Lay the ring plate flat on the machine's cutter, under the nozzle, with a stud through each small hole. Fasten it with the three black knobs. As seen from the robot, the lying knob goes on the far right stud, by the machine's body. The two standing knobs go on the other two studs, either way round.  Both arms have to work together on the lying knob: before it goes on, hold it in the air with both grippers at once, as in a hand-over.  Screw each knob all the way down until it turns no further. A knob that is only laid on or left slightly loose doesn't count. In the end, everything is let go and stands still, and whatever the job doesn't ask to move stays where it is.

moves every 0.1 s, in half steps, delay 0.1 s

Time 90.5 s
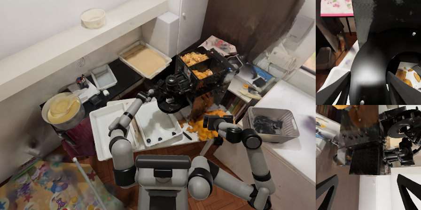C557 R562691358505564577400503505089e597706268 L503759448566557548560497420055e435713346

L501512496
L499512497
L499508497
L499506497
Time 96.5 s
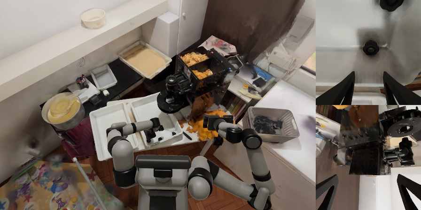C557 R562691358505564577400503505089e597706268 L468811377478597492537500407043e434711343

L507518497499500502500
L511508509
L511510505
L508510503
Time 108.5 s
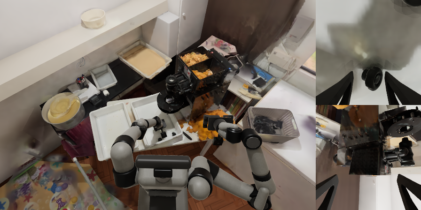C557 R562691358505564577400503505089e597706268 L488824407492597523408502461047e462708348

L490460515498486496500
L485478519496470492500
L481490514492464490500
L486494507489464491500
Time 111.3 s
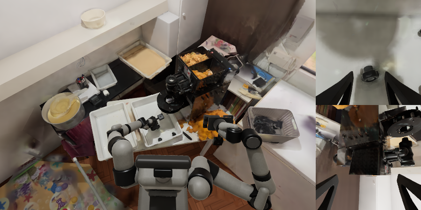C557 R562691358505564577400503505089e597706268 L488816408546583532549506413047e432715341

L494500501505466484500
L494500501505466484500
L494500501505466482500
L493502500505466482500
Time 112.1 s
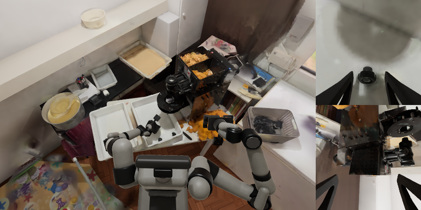C557 R562691358505564577400503505089e597706268 L488817408545573551575499434047e427722335

L496494507
L497496505
L499496504
L499496504
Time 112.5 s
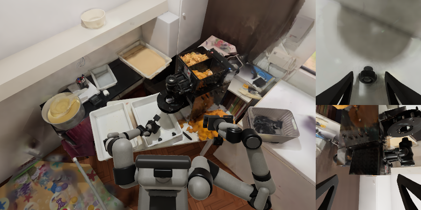C557 R562691358505564577400503505089e597706268 L488817408545573551575500434047e427722335

L499498504
hold
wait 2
L499514502
L501526503
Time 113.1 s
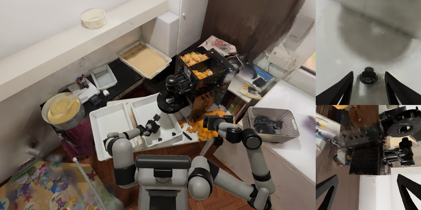C557 R562691358505564577400503505089e597706268 L487817409545573552576500435047e428722335

L501530498
L510532488
L508530488
L505524492
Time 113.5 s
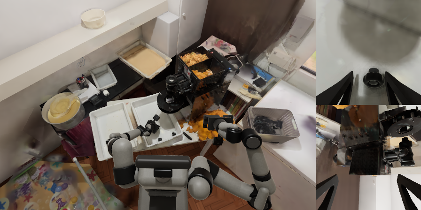C557 R562691358505564577400503505089e597706268 L486821410544573552576501435047e431724335

L505516492
L507514490
L504516491
L504520491
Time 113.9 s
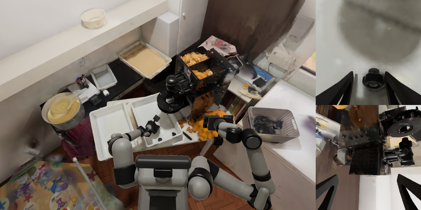C557 R562691358505564577400503505089e597706268 L487823410545572553576501435047e432726335

L502520489
L504518491
L505512492497500501494
L504508491497500501494
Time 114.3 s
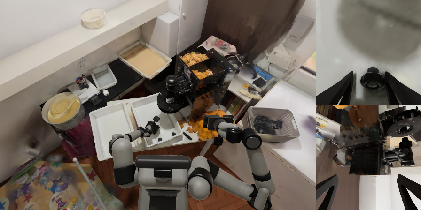C557 R562691358505564577400503505089e597706268 L486825410544573552576501435045e434727335

L504508491498502499488
L504508491497502501488
L502508489497500501488
L503506492498500499488
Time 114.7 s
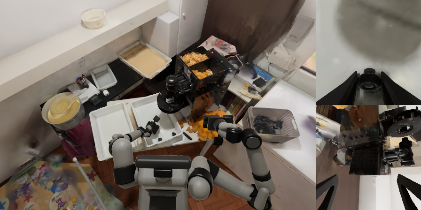C557 R562691358505564577400503505089e597706268 L487825410545573552576501435035e434727335

L500506493498500499494
L500506493497500501494
L501504496500500500494
L501504496499500502504
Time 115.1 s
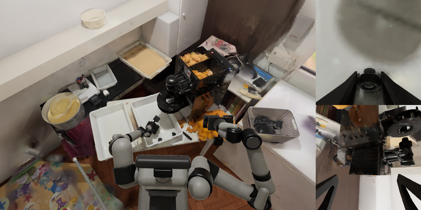C557 R562691358505564577400503505089e597706268 L487825410544573552576500435035e434727335

L501504496
L501504496
L501504496
L499504497
L501504496
L499502497
L499504497
L499504497
L498504496
L497502498
L497502498
hold
L499502497500502500514
L499502497500500500510
L500500500500500500505
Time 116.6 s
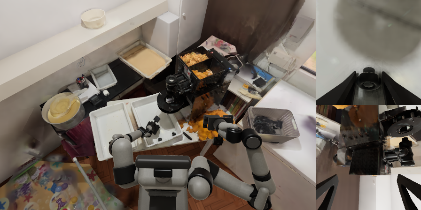C557 R562691358505564577400503505089e597706268 L487827408545574551576499434045e434727335

L501486517
L501484520
L500486514
L497496508
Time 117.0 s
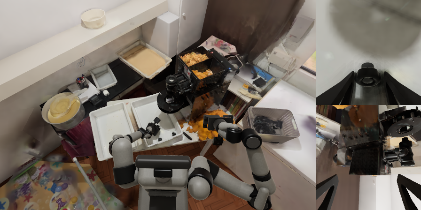C557 R562691358505564577400503505089e597706268 L487827408544574551575500434044e434727334

L496502502
L496506499
L499504497501500498494
L502502497501500498494
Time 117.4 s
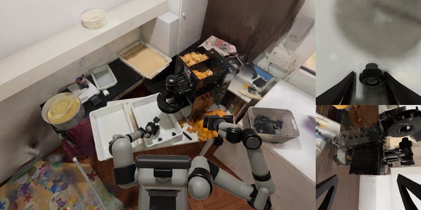C557 R562691358505564577400503505089e597706268 L486827409544573552576501435041e434727335

L503502495499500497488
L503504495498500499488
L505502496498500499488
L505502496498500499494
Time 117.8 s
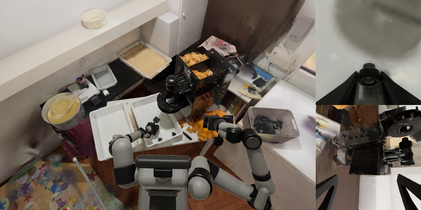C557 R562691358505564577400503505089e597706268 L486827409544573552576501435035e434727335

L502502497500500500494
L502502497500500500494
L502502497500500500504
L502502497
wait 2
L498474499
L498444499
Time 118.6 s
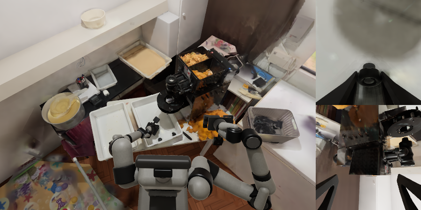C557 R562691358505564577400503505089e597706268 L488826408545573551576499434035e432726335

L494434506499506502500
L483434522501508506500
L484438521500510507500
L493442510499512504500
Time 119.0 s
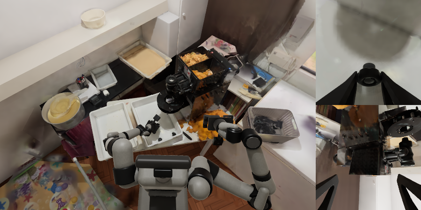C557 R562691358505564577400503505089e597706268 L487815408546575548572500431035e426719336

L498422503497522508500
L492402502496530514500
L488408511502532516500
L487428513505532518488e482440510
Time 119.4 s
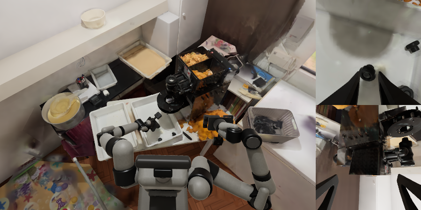C557 R562691358505564577400503505089e597706268 L488800406549579536558501418027e421708338

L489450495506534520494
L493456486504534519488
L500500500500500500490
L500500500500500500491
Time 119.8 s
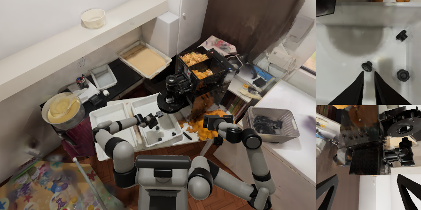C557 R562691358505564577400503505089e597706268 L487793404547583530543508410007e419700339

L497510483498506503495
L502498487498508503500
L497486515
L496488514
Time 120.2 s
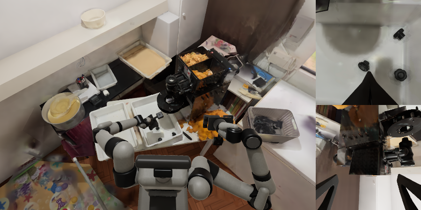C557 R562691358505564577400503505089e597706268 L488796401548584526541505409000e419700339

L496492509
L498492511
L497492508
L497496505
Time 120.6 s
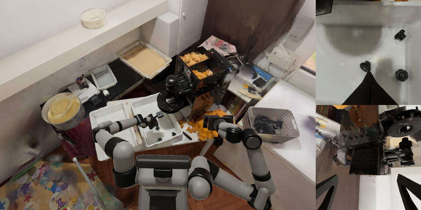C557 R562691358505564577400503505089e597706268 L487795402547584527541506409000e419700339

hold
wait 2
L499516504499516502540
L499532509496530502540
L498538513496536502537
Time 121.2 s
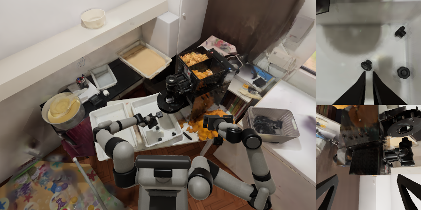C557 R562691358505564577400503505089e597706268 L485799403548585521531506405031e421701340

L510536511496538499517
L513536509494538498505
L512542503493538500500
L512548496494532501500
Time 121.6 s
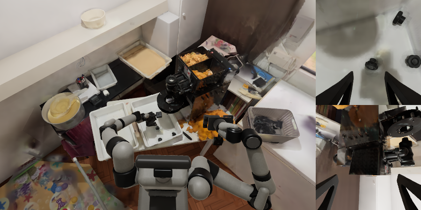C557 R562691358505564577400503505089e597706268 L484805407550587505504503400047e428704344

L516546494496522499500
L518538490495514497500
L514532490497508498500
L511526490499506497500
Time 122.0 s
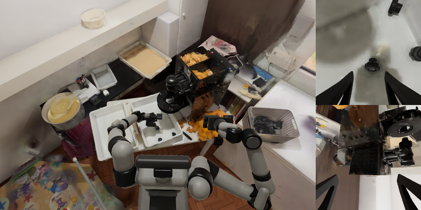C557 R562691358505564577400503505089e597706268 L485812407549587498493501400047e436709345

L511522490
L508520491497504498500
L508518491
L510516492
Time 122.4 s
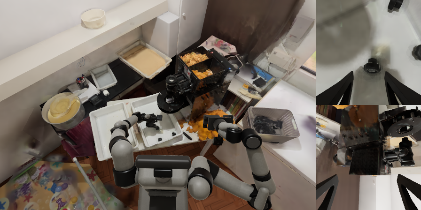C557 R562691358505564577400503505089e597706268 L485815407549587497492501400047e439712346

L511516490
L508516491498504499500
L508514491
L510508492
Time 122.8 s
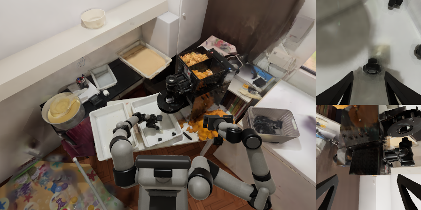C557 R562691358505564577400503505089e597706268 L485818407549587496490501400047e441713346

L510504492
L507504493
L504504493
L504504493
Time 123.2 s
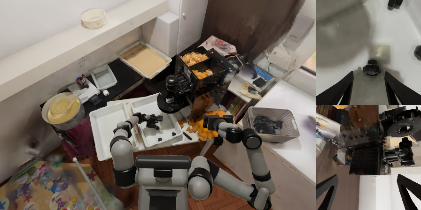C557 R562691358505564577400503505089e597706268 L486818407549587496490501401047e442714346

L503504495
L502502497
hold
hold
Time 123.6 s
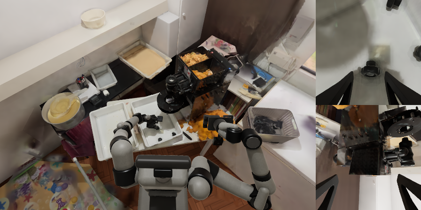C557 R562691358505564577400503505089e597706268 L486818406550587495490500401047e441715345

Le477516487
Le459536475
L496504495e457548464
L486512493e464558457
L483508496e470564451
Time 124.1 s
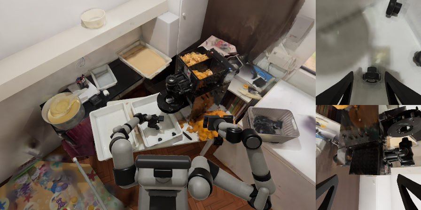C557 R562691358505564577400503505089e597706268 L489818406551586494488500401047e437721341

L483502503e479562452
L480500508
L475500512502496504500
L477494513504496505500
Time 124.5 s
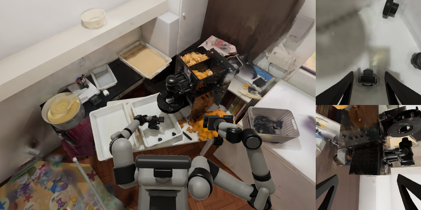C557 R562691358505564577400503505089e597706268 L489819405551586494488499401047e434727337

L486494510
L494496506
hold
L501498503
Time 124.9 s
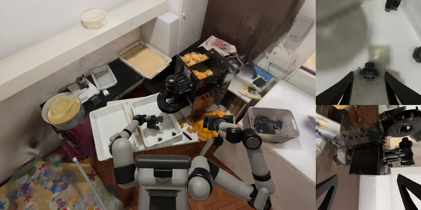C557 R562691358505564577400503505089e597706268 L487819405550586495489500401047e433729335

L498496506
hold
hold
hold
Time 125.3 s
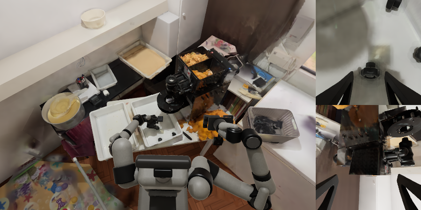C557 R562691358505564577400503505089e597706268 L487818406550586495490501401047e434729335

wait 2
L501514498
L501526498
L504528493499502502500
L509522494
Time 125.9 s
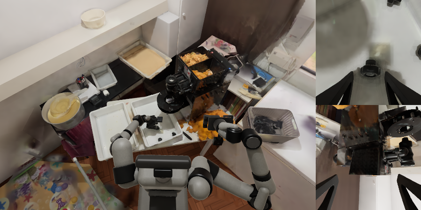C557 R562691358505564577400503505089e597706268 L486822405548587494490499401047e436730336

L509514501
L505512503
L503510502
L504508501
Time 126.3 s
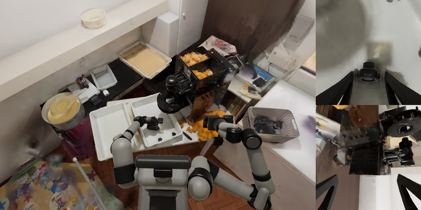C557 R562691358505564577400503505089e597706268 L486825405548587494489499401047e439730337

L506508502
L504512501
L504512501
L504508501
